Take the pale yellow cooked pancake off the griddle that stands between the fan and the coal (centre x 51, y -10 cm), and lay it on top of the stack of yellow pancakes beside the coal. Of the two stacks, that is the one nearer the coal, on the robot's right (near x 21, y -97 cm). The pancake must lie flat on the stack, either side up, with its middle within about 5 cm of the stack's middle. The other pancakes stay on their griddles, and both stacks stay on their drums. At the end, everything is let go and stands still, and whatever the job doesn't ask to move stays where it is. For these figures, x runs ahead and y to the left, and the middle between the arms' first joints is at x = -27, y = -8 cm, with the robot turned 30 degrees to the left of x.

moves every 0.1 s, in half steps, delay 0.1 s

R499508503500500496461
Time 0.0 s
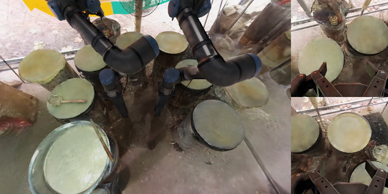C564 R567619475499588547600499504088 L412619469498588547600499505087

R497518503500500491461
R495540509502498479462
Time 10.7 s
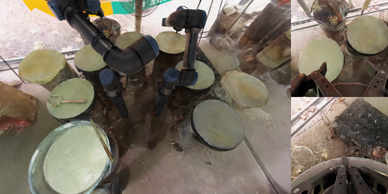C564 R608717592521592534586500449000 L412619469498588547600499505087

R488496479
R490496478
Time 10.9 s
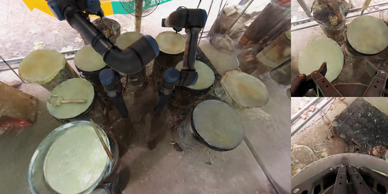C564 R607717589521592534586500449000 L412619469498588547600499505087

R488498479
R491498484
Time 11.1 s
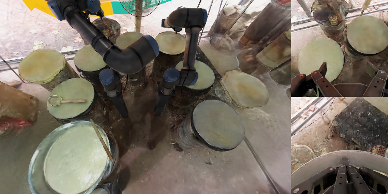C564 R606717588521592534586500449000 L412619469498588547600499505087

R494498492
hold
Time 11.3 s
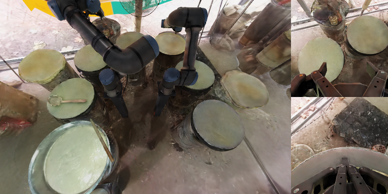C564 R605717586521592534586500449000 L412619469498588547600499505087

hold
hold
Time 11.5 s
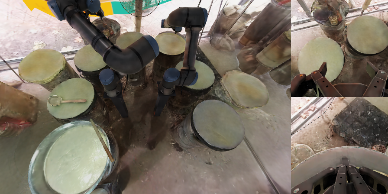C564 R605717586521592534586500449000 L412619469498588547600499505087

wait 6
R500490500499498498540
R500480500499498494540
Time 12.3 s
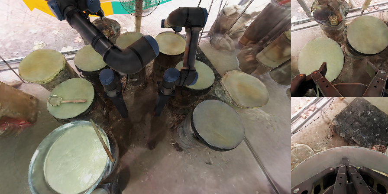C564 R605716586521591535586500449001 L412619469498588547600499505087

R499454492496496486540
R496436486496494480534
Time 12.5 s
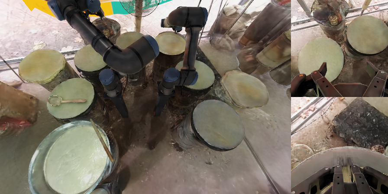C564 R605714586523591534586497450021 L412619469498588547600499505087

R486414463493490470522
R478406444493488464510
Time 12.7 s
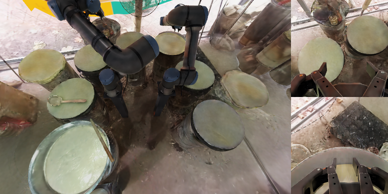C564 R604707584529590533587490451044 L412619469498588547600499505087

R463402411490486457500
R456408395488486453500
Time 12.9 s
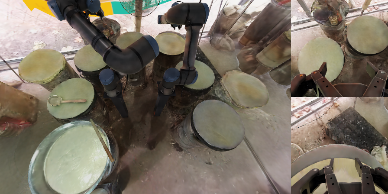C564 R602699578538587532587479455049 L412619469498588547600499505087

R449422378487484451500
R447432375490484452500
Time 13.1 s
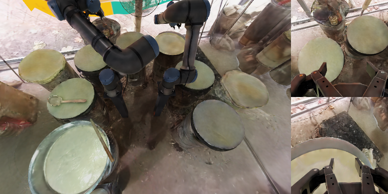C564 R598690568550581531584464460049 L412619469498588547600499505087

R444448367490484452500
R440454365490486452500
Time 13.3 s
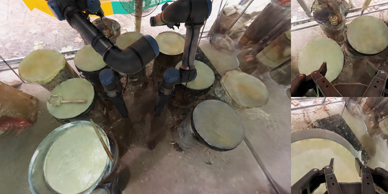C564 R593685556560574531580450466049 L412619469498588547600499505087

R439468363488486453500
R439474363488486453500
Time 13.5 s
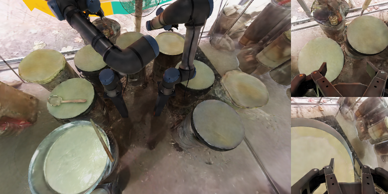C564 R587681544569565532572437472049 L412619469498588547600499505087

R439486363490484452500
R439494361490484452500
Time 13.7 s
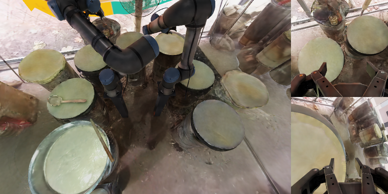C564 R582679531577555533563425478049 L412619469498588547600499505087

R439508363490484452500
R439516363490484452500
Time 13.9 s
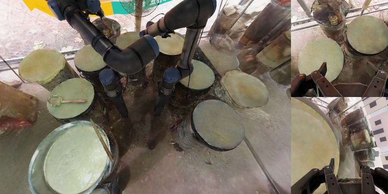C564 R576678518583544535552416483049 L412619469498588547600499505087

R442536368490484452500
R441550371490484452500
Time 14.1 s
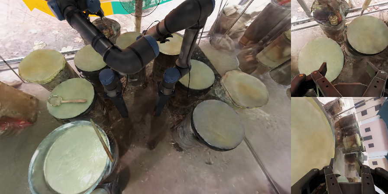C564 R570680505587532539539408489049 L412619469498588547600499505087

R453576394489486455500
R463588416490488457500
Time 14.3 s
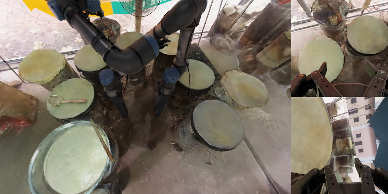C564 R565685494589520542525403493049 L412619469498588547600499505087

R482590453491490465500
R489580476494492472500
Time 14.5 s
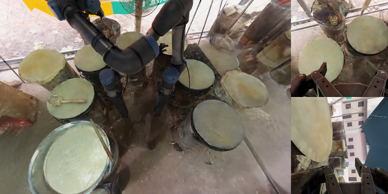C564 R562694487589509545512401497049 L412619469498588547600499505087

R500558496496494482500
R500540500497496488500
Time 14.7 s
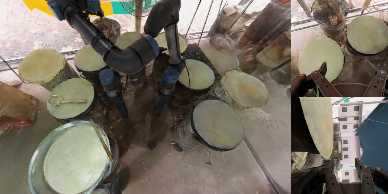C564 R562700485588503547504400499049 L412619469498588547600499505087

R501518502498498495500
R498508501
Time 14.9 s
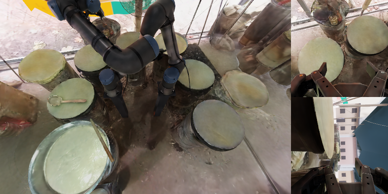C564 R562704485588501548501400500049 L412619469498588547600499505087

hold
hold
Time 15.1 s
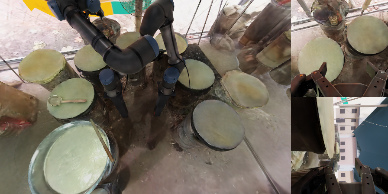C564 R562704485588500548500400500049 L412619469498588547600499505087

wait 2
R501510502
R501520502
R500536509500498500500
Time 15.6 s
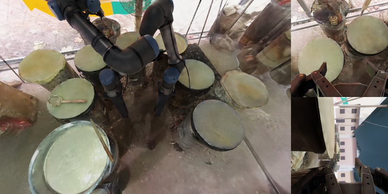C564 R561705485588500548500400500049 L412619469498588547600499505087

R498542514500496500500
R494542527500492500500
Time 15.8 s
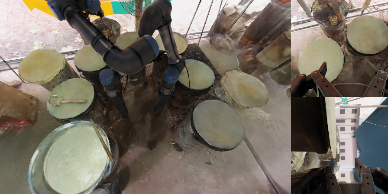C564 R561708486587500549500400500049 L412619469498588547600499505087

R491536535500488500500
R489526544500486500500
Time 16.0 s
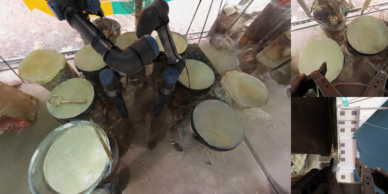C564 R561712489586500551500400500049 L412619469498588547600499505087

R490518546500484500500
R491510543500486500500
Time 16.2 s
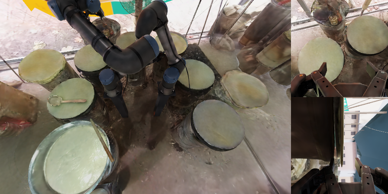C564 R560714493583500556500400500049 L412619469498588547600499505087

R491506539500486500500
R493504529500490500500
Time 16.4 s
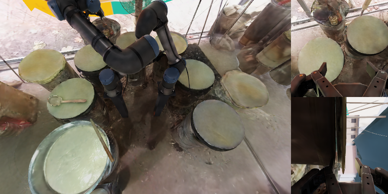C564 R559715497580500559500400500049 L412619469498588547600499505087

R496502521500492500500
R500502509
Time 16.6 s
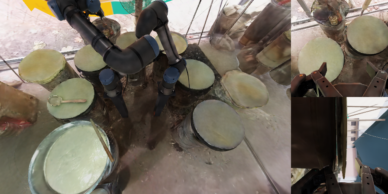C564 R558715499578500562500400500049 L412619469498588547600499505087

R500500504
hold
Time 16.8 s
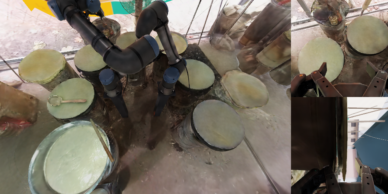C564 R558715500578500563500400500049 L412619469498588547600499505087

hold
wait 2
R502496499498502501460
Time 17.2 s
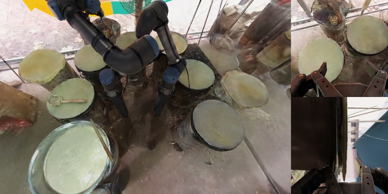C564 R558715500578500563500400500049 L412619469498588547600499505087

R502494499495502502460
R502494499496500502460
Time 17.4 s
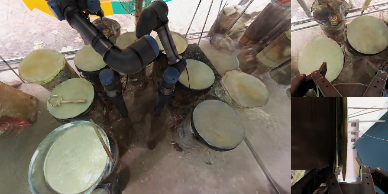C564 R558715500578501563500400501040 L412619469498588547600499505087

R500498500498500501469
R500500500500500500484
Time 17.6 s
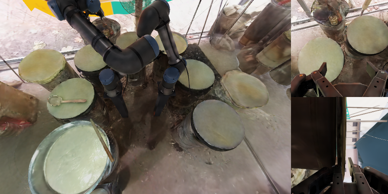C564 R558715500578502563501400503014 L412619469498588547600499505087

R500500500500500500490
R500500500500500500490
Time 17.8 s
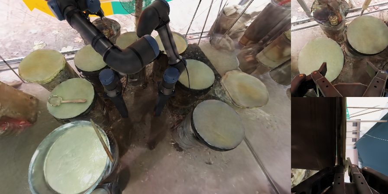C564 R558715500578502562501400503010 L412619469498588547600499505087

R500500500501500502490
hold
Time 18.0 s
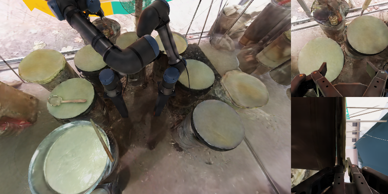C564 R558715500578502563501400503010 L412619469498588547600499505087

R500496500498500501490
R500492500495500502490
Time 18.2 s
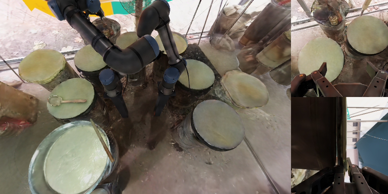C564 R558715500578503563501400503010 L412619469498588547600499505087

R501484502487500506490
R501478502480500509490
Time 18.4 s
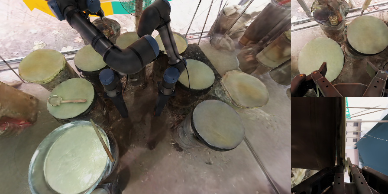C564 R558714500578505563502400505010 L412619469498588547600499505087

R502468504471500513490
R502462505465500515490
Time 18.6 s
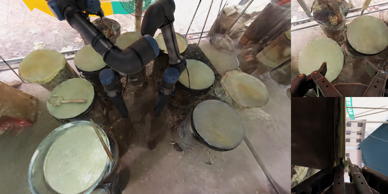C564 R558712500578511562505401512010 L412619469498588547600499505087

R507450510463500516490
R508444514463502516490
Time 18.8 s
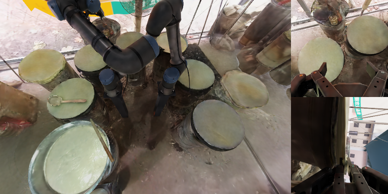C564 R558708501577522560510403523010 L412619469498588547600499505087

R511430519472504515490
R512420521479506512490
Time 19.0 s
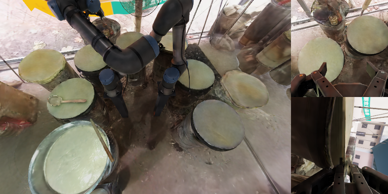C564 R559703502576533556515407534010 L412619469498588547600499505087

R512404523493508503490
R513394525500510500490
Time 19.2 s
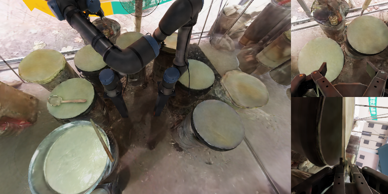C564 R560695504576538553518410539010 L412619469498588547600499505087

R512382527511512495490
R515376528516514493490
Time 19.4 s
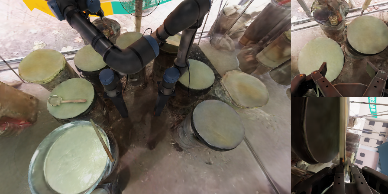C564 R561685506578537550519409537010 L412619469498588547600499505087

R515374528519514489490
R516374530517514490490
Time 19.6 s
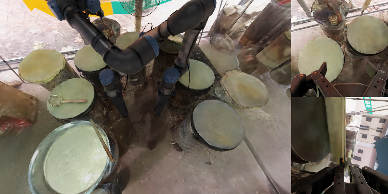C564 R562674509581532549518407532010 L412619469498588547600499505087

R517376528517514490490
R518378527517514490490
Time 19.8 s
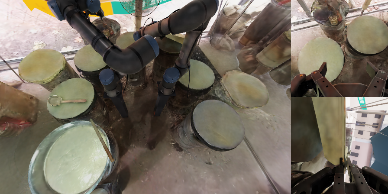C564 R564662512584527546516405526010 L412619469498588547600499505087

R530392513514514492490
R538406503512514493490
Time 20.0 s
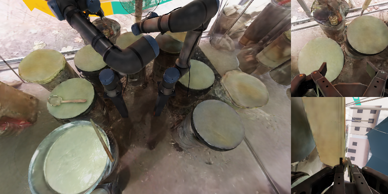C564 R566651514587521544514403520010 L412619469498588547600499505087

R557428481508516494490
R567440468507518495490
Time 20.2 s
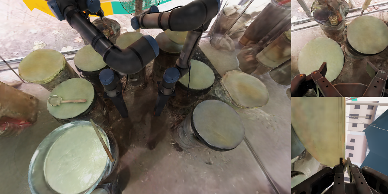C564 R570643513590518540512402516010 L412619469498588547600499505087

R584462448504518498490
R592472435502518499490
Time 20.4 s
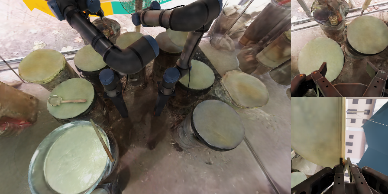C564 R576638510592516535511402514010 L412619469498588547600499505087

R600482425502518499490
R602484424500520500490
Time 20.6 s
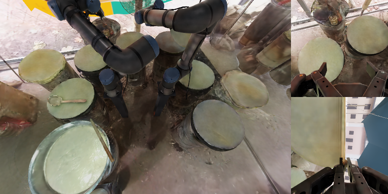C564 R585636504594515530512402513010 L412619469498588547600499505087

R597488429500518500490
R591488434500518500490
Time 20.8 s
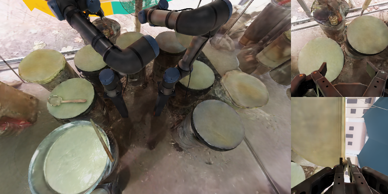C564 R594634497596515524513401512010 L412619469498588547600499505087

R574490445500514500490
R563492455501512502490
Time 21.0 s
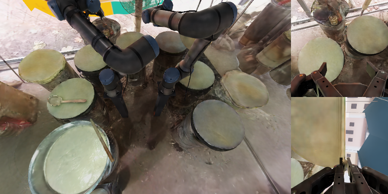C564 R602633491597515519513401511010 L412619469498588547600499505087

R541496469500506500490
R526498480500504500490
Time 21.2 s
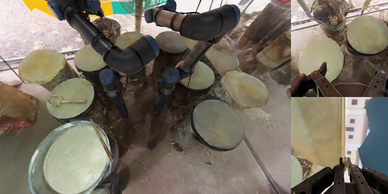C564 R608632487598515516514402510010 L412619469498588547600499505087

R510498493
R505500498
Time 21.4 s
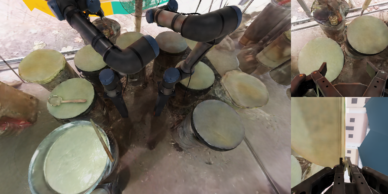C564 R610632486598515515514401510010 L412619469498588547600499505087

hold
hold
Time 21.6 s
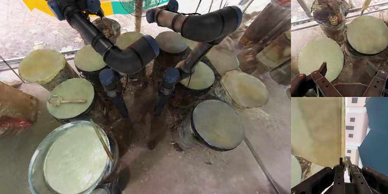C564 R610632485598515515514402510010 L412619469498588547600499505087

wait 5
R508500494500504500490
R515500489
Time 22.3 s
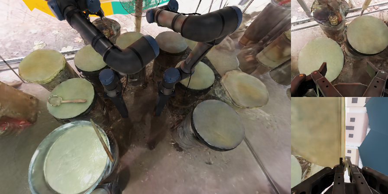C564 R610632485598515514514402510010 L412619469498588547600499505087

R534500474500512500490
R546500465500518500490
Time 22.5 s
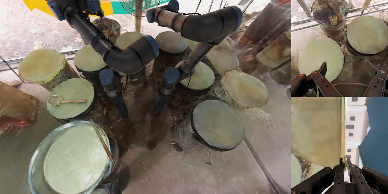C564 R612632484598515513514402510010 L412619469498588547600499505087

R572500446500528500490
R586500438500532500490
